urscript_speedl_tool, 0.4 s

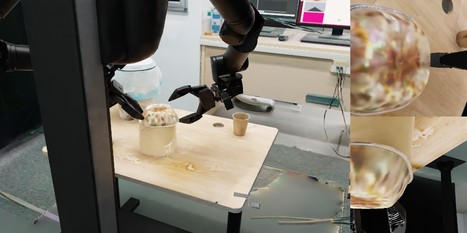R -11 528 1192, -92 36 -14, -35 -93 -5, 87. L -124 533 1173, 70 71 11, 15 0 -99, 51. Camera 680, 0 42 91, 100 0 0

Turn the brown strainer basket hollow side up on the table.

speedl(in_tool([0.000, 0.000, 0.000, 0.00, 0.00, 0.00]), a=5) # right
rq_move(13) # right
speedl(in_tool([0.033, 0.001, 0.019, 0.00, 0.00, 0.00]), a=5) # left
rq_move(116) # left
